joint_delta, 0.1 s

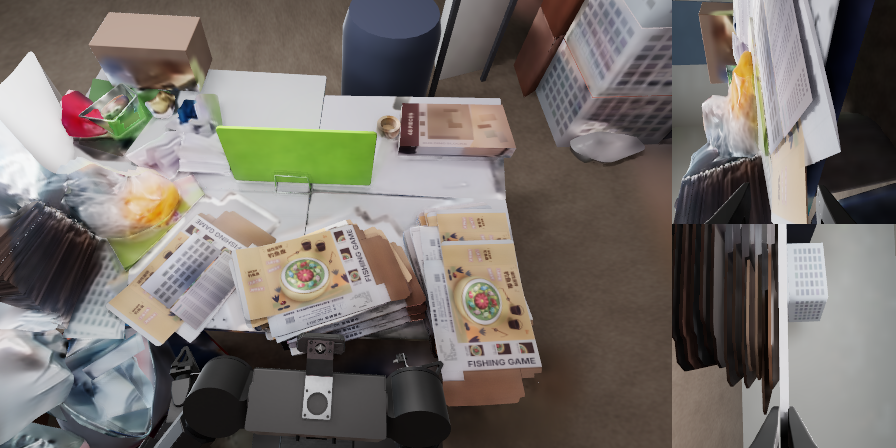R joints 28 12 9 -78 82 -43 59, 192 -369 51, 63 -78 2, -3 0 100, 4. L joints -42 -34 -2 82 -49 36 -8, 185 463 52, 94 24 -24, -23 -6 -97, 32. Camera -101 -35 1410, 51 2 -86, 5 -100 1

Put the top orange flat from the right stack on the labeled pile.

R532519489406495559507496 L500500500500500500500501
